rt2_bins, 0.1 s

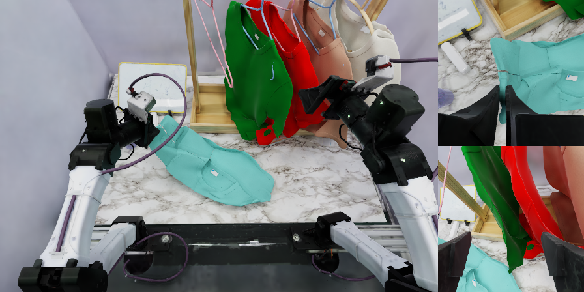R 299 -219 392, 96 26 -13, 20 -92 -34, 90. L 290 234 243, 73 -48 -48, -54 -84 1, 9. Camera -112 42 847, 49 -1 -87, -1 -100 0

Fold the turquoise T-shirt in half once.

0 128 128 128 128 128 128 0 125 118 137 129 126 129 238
